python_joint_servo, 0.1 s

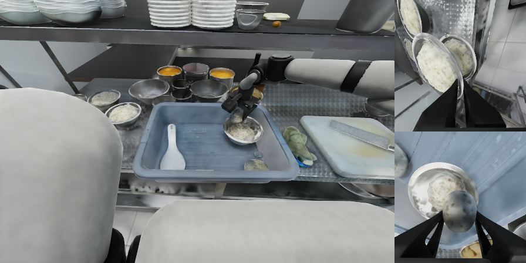R joints -71 41 -66 -91 -12 -3 -79, 532 -118 130, 0 1 -100, 74 67 1, 58. L joints -45 110 -67 -79 -6 -42 -15, 313 600 150, 52 -2 -85, -85 3 -52, 10. Torso joints 629. Base. Camera 64 60 506, 70 0 -72, 1 -100 1
right.servo_j([-1.237, 0.724, -1.153, -1.588, -0.207, -0.049, -1.386])
right.gripper.move(0.058)
left.servo_j([-0.790, 1.912, -1.166, -1.387, -0.110, -0.732, -0.260])
left.gripper.move(0.010)
torso.move(0.629)
base.move(0.000, 0.000, 0.000)

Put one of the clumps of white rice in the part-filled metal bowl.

right.servo_j([-1.233, 0.723, -1.152, -1.588, -0.211, -0.049, -1.388])
left.servo_j([-0.790, 1.913, -1.164, -1.384, -0.108, -0.737, -0.258])
left.gripper.move(0.000)
base.move(0.000, 0.000, -0.001)
